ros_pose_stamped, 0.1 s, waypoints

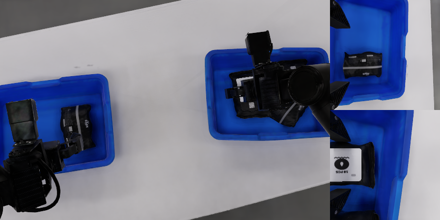R 522 -229 20, 29 -6 -95, -6 -100 4, 83. L 464 268 150, 46 -3 -89, -6 -100 0, 91. Camera 219 66 1060, 27 -6 -96, -22 -98 0
right_pose: {position: {x: 0.5223, y: -0.2292, z: 0.0197}, orientation: {x: 0.988, y: -0.028, z: 0.150, w: 0.025}}
right_gripper: {position: 0.0831}
left_pose: {position: {x: 0.4644, y: 0.2680, z: 0.1504}, orientation: {x: 0.971, y: -0.028, z: 0.239, w: 0.009}}
left_gripper: {position: 0.0915}

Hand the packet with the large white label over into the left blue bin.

right_pose: {position: {x: 0.5216, y: -0.2261, z: 0.0159}, orientation: {x: 0.988, y: -0.025, z: 0.153, w: 0.023}}
right_gripper: {position: 0.0768}
left_pose: {position: {x: 0.4644, y: 0.2668, z: 0.1507}, orientation: {x: 0.972, y: -0.028, z: 0.234, w: 0.008}}
left_gripper: {position: 0.0916}
